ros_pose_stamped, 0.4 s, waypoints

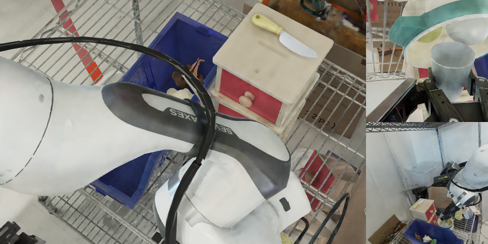R 709 -78 84, 64 42 -64, -43 89 16, 42. Camera 357 -240 917, 35 31 -88, 66 -75 0
pose: {position: {x: 0.7092, y: -0.0784, z: 0.0842}, orientation: {x: -0.169, y: 0.891, z: 0.162, w: 0.390}}
gripper: {position: 0.0421}

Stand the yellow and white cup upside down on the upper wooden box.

pose: {position: {x: 0.7025, y: -0.0958, z: 0.2175}, orientation: {x: -0.163, y: 0.761, z: 0.190, w: 0.598}}
gripper: {position: 0.0024}
